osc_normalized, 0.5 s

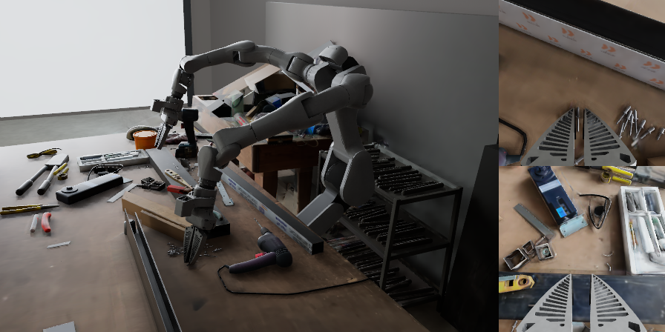R 620 -502 134, 39 3 -92, 8 -100 0, 30. L 687 359 18, 29 13 -95, 42 -91 0, 14. Camera 977 1679 822, -33 -88 -34, -94 35 0

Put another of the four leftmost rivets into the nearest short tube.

[0.000, 0.000, 0.000, 0.000, 0.000, 0.000, 0.49, 0.004, 0.004, 0.004, 0.001, 0.006, -0.001, 1.00]
